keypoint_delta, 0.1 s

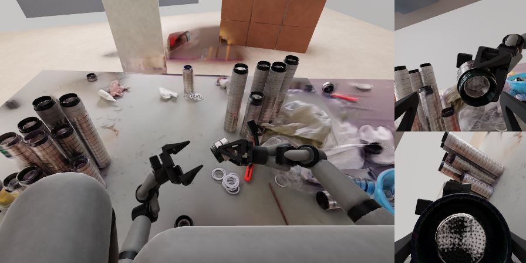R 77 494 388, -98 6 19, 14 88 45, 67. L -15 492 372, 84 -43 33, 45 24 -86, 88. Base. Camera 771, 0 72 69, 100 0 0

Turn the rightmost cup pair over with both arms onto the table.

R497495504505505510495477493 L512498503502501495497493500 B500500500
